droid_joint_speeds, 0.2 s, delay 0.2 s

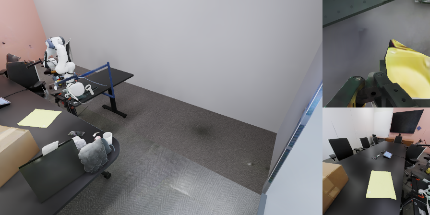R joints -91 -8 3 -165 14 135 9, 37 -252 99, 13 36 -92, 94 -33 1, 52. Camera 1096 2337 1281, -67 -48 -56, -58 81 0

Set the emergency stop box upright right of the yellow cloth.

[0.55, 0.04, 0.42, 0.08, 0.56, 0.09, 0.48, 0.85]
